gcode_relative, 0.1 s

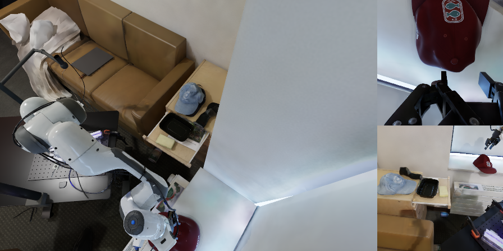R 572 -487 239, 33 -9 -94, 24 97 -1, 51. Camera 622 -485 1258, 4 45 -89, 100 -7 0

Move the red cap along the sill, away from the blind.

G91 G1 X2.1 Y0.0 Z-5.1 A0.0 B0.0 C0.0 S50.1
